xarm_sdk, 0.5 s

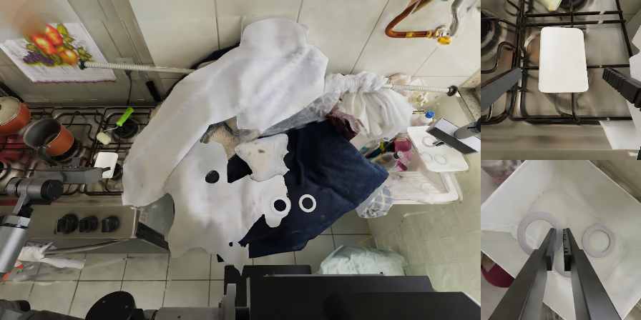R 613 -698 45, 33 -32 -89, -70 -71 0, 8. L 466 718 100, 57 2 -82, 0 -100 -3, 92. Camera 83 159 893, 47 0 -88, 0 -100 0
right.set_servo_cartesian([612.9, -698.1, 45.0, -179.8, -27.3, -44.8])
right.set_gripper_position(78)
left.set_servo_cartesian([466.2, 718.0, 100.3, -178.2, -34.9, -1.3])
left.set_gripper_position(847)

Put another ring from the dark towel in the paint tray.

right.set_servo_cartesian([616.1, -698.9, 19.6, -179.8, -27.1, -44.4])
right.set_gripper_position(22)
left.set_servo_cartesian([466.2, 718.1, 100.1, -178.2, -34.9, -1.3])
left.set_gripper_position(849)
